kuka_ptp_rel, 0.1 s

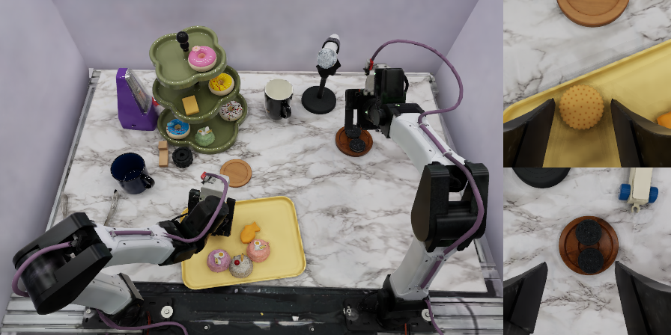R joints 3 103 80 -21 1 0, 477 -276 132, 71 4 -71, 5 -100 0, 74. L joints -51 80 23 17 -29 -24, 250 110 25, 79 -20 -58, -25 -97 0, 62. Camera -165 16 955, 51 0 -86, 1 -100 0

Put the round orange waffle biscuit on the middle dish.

R: GRIP(74.6)
L: GRIP(57.4)
